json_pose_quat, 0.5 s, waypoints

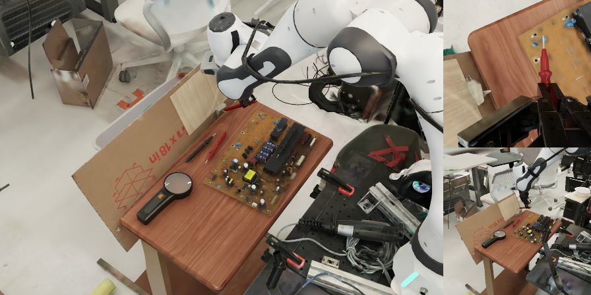R 655 -98 106, -4 -26 -97, -97 25 -3, 9. Camera -7 684 1165, 43 -45 -78, -72 -70 0
{"arm": {"position": [0.655, -0.098, 0.106], "rotation": [0.094, 0.607, -0.783, 0.092], "gripper": 0.009}}

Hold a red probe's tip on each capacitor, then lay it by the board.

{"arm": {"position": [0.605, -0.061, 0.124], "rotation": [-0.009, 0.454, -0.891, -0.007], "gripper": 0.000}}
